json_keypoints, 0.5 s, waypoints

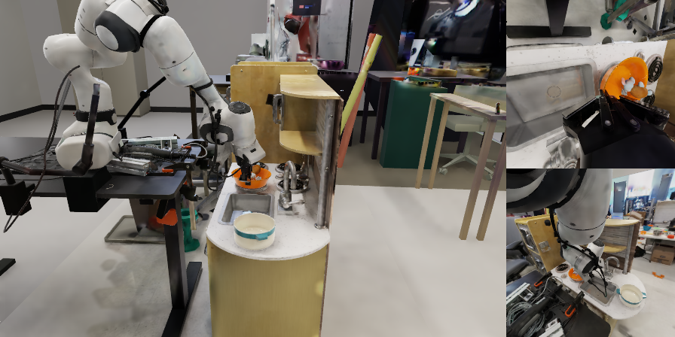R 537 37 56, 3 41 -91, 8 91 41, 4. Camera 664 -1162 564, -8 93 -35, 100 9 0
{"arm": {"points": [533.0, -12.8, 164.9, 535.9, 25.6, 50.7, 537.9, 47.6, 60.6]}}

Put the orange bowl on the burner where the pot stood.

{"arm": {"points": [533.7, -13.7, 165.1, 534.9, 7.0, 42.7, 540.1, 64.6, 68.9]}}
